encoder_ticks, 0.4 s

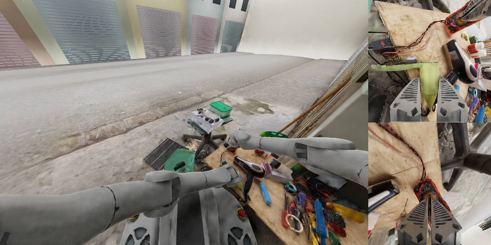R joints 5 -48 -94 -76 -34 -32 44, 630 -423 90, 46 -36 -81, 87 39 32, 6. L joints 18 -16 86 -49 -116 -4 40, 361 -344 38, 28 -46 -84, 19 -83 52, 60. Base. Camera 42 24 808, 78 -1 -62, 0 -100 1
2103,1498,983,1182,1665,1684,2554,6,2252,1863,3029,1492,732,1997,2498,60,0,0,2048

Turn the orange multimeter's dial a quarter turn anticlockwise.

2146,1512,932,1214,1613,1787,2594,2,2252,1863,3029,1492,732,1997,2498,54,0,0,2048
